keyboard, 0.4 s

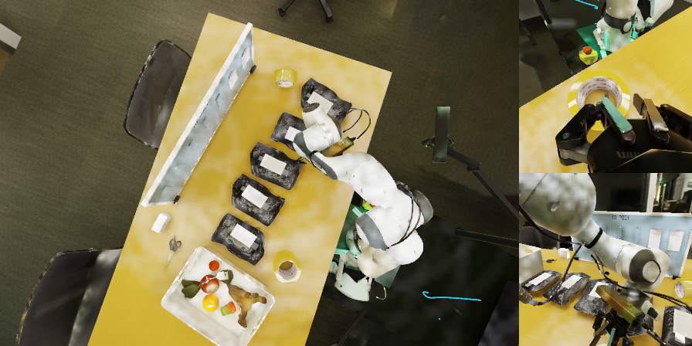R 320 1390 111, 37 70 -61, -85 -1 -52, 50. Camera 1432, 0 100 7, 100 0 0

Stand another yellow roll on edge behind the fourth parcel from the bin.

> x50
